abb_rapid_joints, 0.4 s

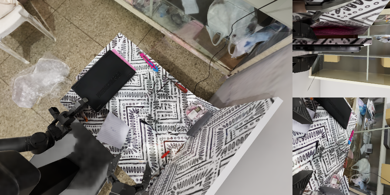R joints 69 -10 -47 -158 -33 35 27, 260 -342 214, 76 22 -61, 28 -96 -1, 108. L joints 21 9 -41 -78 101 -30 -44, 313 52 10, 97 -24 -1, 1 0 100, 35. Camera 388 -315 861, 15 11 -98, 55 -83 0
T_ROB_R: MoveAbsJ [68.8,-9.9,-46.9,-157.8,-33.2,35.5,27.1], vmax, fine, tool0;
T_ROB_R: g_MoveTo 107.8;
T_ROB_L: MoveAbsJ [21.2,9.0,-40.5,-77.6,101.0,-29.9,-43.8], vmax, fine, tool0;
T_ROB_L: g_MoveTo 35.4;

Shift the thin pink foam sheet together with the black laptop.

T_ROB_L: MoveAbsJ [19.8,9.6,-43.1,-77.2,102.5,-31.6,-44.0], vmax, fine, tool0;
T_ROB_L: g_MoveTo 36.3;
